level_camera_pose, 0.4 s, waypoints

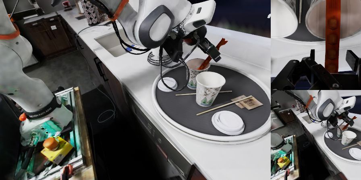R 256 285 464, 66 74 7, -11 0 99, 62. Camera 447, -10 67 74, 99 15 0
R564571366566574507489500599062

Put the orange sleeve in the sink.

R566572366567574507489500599062
